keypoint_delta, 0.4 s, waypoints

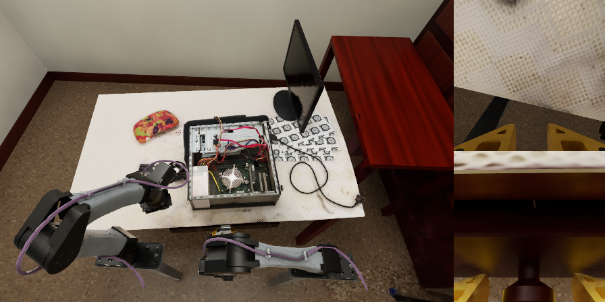R -14 1075 246, -5 47 88, 100 -1 7, 53. L -247 866 298, -10 98 15, 96 5 29, 17. Camera 1003, 0 85 52, 100 0 0

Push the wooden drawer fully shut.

R502502527499488506508487505 L504498509513499503505502500
